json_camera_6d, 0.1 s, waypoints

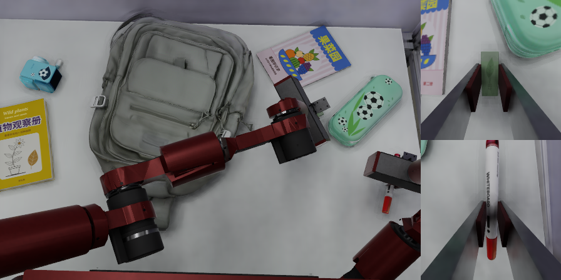R 412 94 949, 11 20 97, 94 30 -17, 14. L 245 -60 1023, 40 -1 92, 43 89 -17, 20. Camera 969, 0 -35 -94
{"right": {"position": [0.412, 0.094, 0.949], "rotation": [0.324, -0.933, 0.158, 0.940, 0.298, -0.169], "gripper": 0.014}, "left": {"position": [0.245, -0.060, 1.023], "rotation": [0.812, -0.461, -0.359, 0.427, 0.888, -0.174], "gripper": 0.020}}

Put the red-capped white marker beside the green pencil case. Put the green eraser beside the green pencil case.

{"right": {"position": [0.412, 0.100, 0.967], "rotation": [0.326, -0.932, 0.158, 0.939, 0.301, -0.166], "gripper": 0.009}, "left": {"position": [0.246, -0.059, 1.026], "rotation": [0.808, -0.467, -0.359, 0.431, 0.884, -0.179], "gripper": 0.014}}
